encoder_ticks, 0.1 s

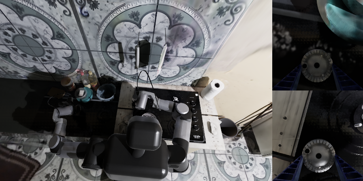R joints -88 -34 69 -93 -67 81 -26, 429 5 119, 33 10 -94, 29 -96 0, 64. L joints -6 65 3 -72 67 53 92, 393 589 16, 49 11 -87, 21 -98 0, 64. Camera -98 5 1267, 51 3 -86, 8 -100 1
1051,1666,2831,986,1286,2975,1752,64,1980,2790,2077,1223,2812,2654,3100,64

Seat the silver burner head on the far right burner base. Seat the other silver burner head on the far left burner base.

1044,1664,2822,983,1278,2986,1753,51,1985,2800,2084,1211,2821,2664,3100,51
